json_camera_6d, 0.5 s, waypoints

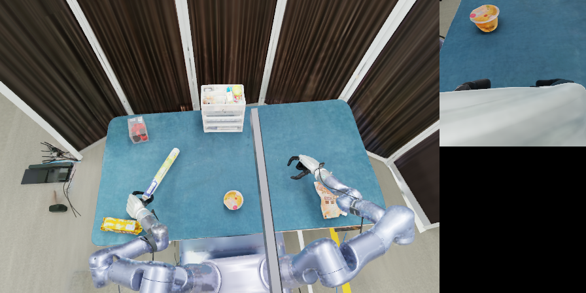R 330 113 1217, -76 41 51, -7 -83 56, 58, tips -4 87 124, -14 135 140, -22 84 85, -38 77 76, -54 79 68. L -332 222 1215, 38 -36 85, -92 -22 32, 36, tips -6 90 118, 8 121 141, 19 82 84, 32 76 70, 49 80 63. Camera 1256, -1 -45 -89
{"right": {"position": [0.330, 0.113, 1.217], "rotation": [-0.647, -0.384, -0.658, -0.074, -0.828, 0.556], "gripper": 0.058, "thumb": [-0.004, 0.087, 0.124], "index": [-0.014, 0.135, 0.140], "middle": [-0.022, 0.084, 0.085], "ring": [-0.038, 0.077, 0.076], "little": [-0.054, 0.079, 0.068]}, "left": {"position": [-0.332, 0.222, 1.215], "rotation": [-0.072, 0.905, 0.419, -0.920, -0.222, 0.322], "gripper": 0.036, "thumb": [-0.006, 0.090, 0.118], "index": [0.008, 0.121, 0.141], "middle": [0.019, 0.082, 0.084], "ring": [0.032, 0.076, 0.070], "little": [0.049, 0.080, 0.063]}}

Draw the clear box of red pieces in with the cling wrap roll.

{"right": {"position": [0.330, 0.113, 1.217], "rotation": [-0.648, -0.384, -0.658, -0.073, -0.828, 0.556], "gripper": 0.065, "thumb": [-0.004, 0.087, 0.124], "index": [-0.014, 0.134, 0.140], "middle": [-0.022, 0.084, 0.085], "ring": [-0.038, 0.077, 0.076], "little": [-0.054, 0.079, 0.068]}, "left": {"position": [-0.408, 0.233, 1.212], "rotation": [0.099, 0.907, 0.410, -0.972, 0.001, 0.233], "gripper": 0.000, "thumb": [-0.006, 0.090, 0.118], "index": [0.008, 0.121, 0.141], "middle": [0.019, 0.082, 0.084], "ring": [0.032, 0.076, 0.070], "little": [0.049, 0.080, 0.063]}}
